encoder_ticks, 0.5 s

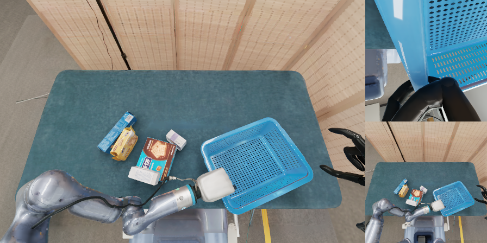R joints 10 -45 5 -94 -94 94 24, 360 -387 335, 44 66 -60, 71 16 69, 100, tips -26 71 136, -32 156 134, -34 78 85, -46 79 69, -62 78 62. L joints -79 -101 -7 -97 59 53 36, 251 -159 120, -38 -44 -81, 35 -88 31, 3, tips 15 99 102, 38 111 128, 37 79 83, 48 81 66, 63 82 57. Camera 263 -12 733, 38 1 -92, 3 -100 1
2157,1538,2108,981,974,3114,2320,100,-26,71,136,-32,156,134,-34,78,85,-46,79,69,-62,78,62,1147,895,1974,939,2724,2649,2459,3,15,99,102,38,111,128,37,79,83,48,81,66,63,82,57

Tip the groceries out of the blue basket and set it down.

2157,1538,2108,981,974,3114,2320,100,-26,71,136,-32,156,134,-34,78,85,-46,79,69,-62,78,62,1136,823,2001,1037,2753,2652,2475,0,15,99,102,38,110,128,37,79,83,48,81,66,63,82,57
